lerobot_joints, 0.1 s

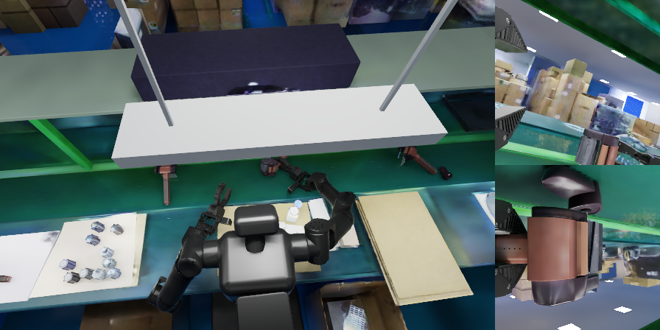R joints -46 -49 73 -56 35 -30 -34, 613 -213 83, 75 66 -5, 5 2 100, 30. L joints 32 32 -8 -134 -54 -1 8, 402 112 195, 90 -41 16, 2 -33 -94, 67. Camera -192 35 1347, 53 -4 -85, -9 -100 -1
{"right_j1.pos": -46.1, "right_j2.pos": -49.5, "right_j3.pos": 73.1, "right_j4.pos": -55.6, "right_j5.pos": 34.6, "right_j6.pos": -29.8, "right_j7.pos": -33.5, "right_grip.pos": 28, "left_j1.pos": 32.3, "left_j2.pos": 32.5, "left_j3.pos": -7.7, "left_j4.pos": -133.5, "left_j5.pos": -54.5, "left_j6.pos": -0.8, "left_j7.pos": 8.3, "left_grip.pos": 62}

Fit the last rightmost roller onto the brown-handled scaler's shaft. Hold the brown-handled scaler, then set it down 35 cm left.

{"right_j1.pos": -46.2, "right_j2.pos": -47.9, "right_j3.pos": 73.7, "right_j4.pos": -52.8, "right_j5.pos": 35.3, "right_j6.pos": -30.5, "right_j7.pos": -34.9, "right_grip.pos": 0, "left_j1.pos": 32.3, "left_j2.pos": 32.5, "left_j3.pos": -7.7, "left_j4.pos": -133.5, "left_j5.pos": -54.5, "left_j6.pos": -0.8, "left_j7.pos": 8.3, "left_grip.pos": 63}
